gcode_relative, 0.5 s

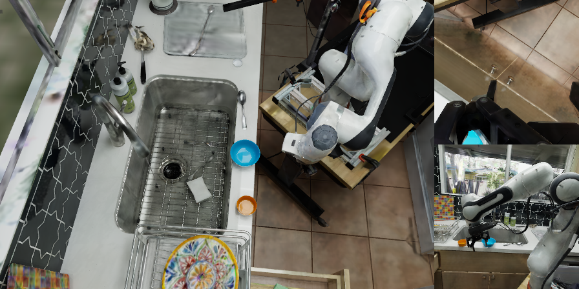R 373 103 333, -17 -17 -97, 27 94 -21, 81. Camera 951 300 1492, -31 -34 -89, -75 66 0

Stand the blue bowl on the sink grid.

G91 G1 X55.7 Y-46.0 Z4.5 A-3.9 B-1.6 C-18.9 S62.4
